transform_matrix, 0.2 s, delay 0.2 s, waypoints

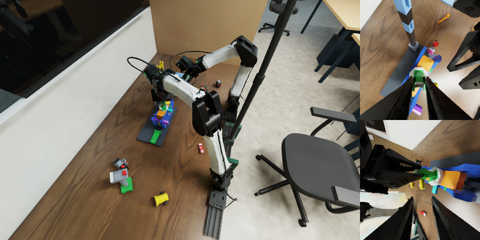R 345 -104 179, 30 87 -38, 23 -46 -86, 35. L 397 -53 180, 21 -43 -88, -86 -51 4, 24. Camera 117 508 782, 19 -59 -79, -95 -31 0
right matrix: 0.924 0.235 0.303 0.345 -0.171 -0.456 0.873 -0.104 0.343 -0.858 -0.381 0.179; gripper: 0.035
left matrix: 0.463 -0.861 0.209 0.397 -0.750 -0.506 -0.425 -0.053 0.472 0.041 -0.881 0.180; gripper: 0.024

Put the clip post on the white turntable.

right matrix: 0.925 0.233 0.302 0.344 -0.170 -0.455 0.874 -0.105 0.341 -0.859 -0.381 0.178; gripper: 0.034
left matrix: 0.461 -0.860 0.222 0.375 -0.750 -0.510 -0.420 -0.025 0.474 0.027 -0.880 0.230; gripper: 0.026
